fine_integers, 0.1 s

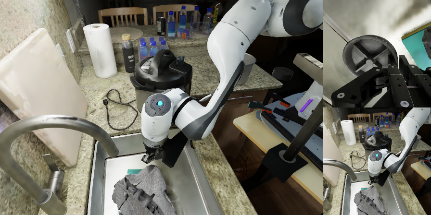R 702 -160 -64, -4 -22 -98, 82 54 -16, 8. Camera 852 241 555, -33 -69 -64, -90 43 -1
70191,-15984,-6399,14346,27035,-3254,842

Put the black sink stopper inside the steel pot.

68508,-14960,-2867,14430,27255,-3288,25
